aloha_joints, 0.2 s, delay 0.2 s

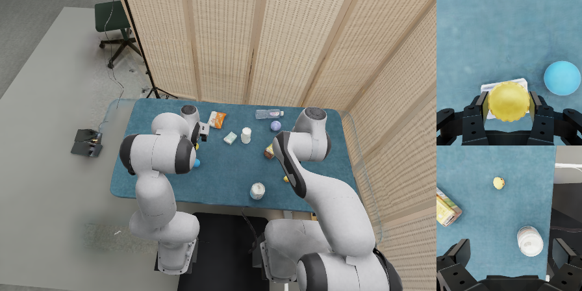R joints 0 -40 1 -153 0 112 45, 330 -246 319, -1 -1 -100, -100 -1 1, 85. L joints -2 12 -1 -139 0 151 42, 493 216 91, 0 0 -100, -100 1 0, 42. Camera -167 49 1265, 50 2 -87, 7 -100 1
[-0.035, 0.216, -0.026, -2.421, 0.001, 2.637, 0.732, 0.49, 0.008, -0.704, 0.012, -2.666, -0.005, 1.953, 0.791, 1.00]

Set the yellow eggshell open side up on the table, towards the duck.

[-0.109, 0.154, -0.066, -2.479, 0.013, 2.630, 0.607, 0.02, 0.008, -0.704, 0.012, -2.666, -0.005, 1.953, 0.791, 1.00]
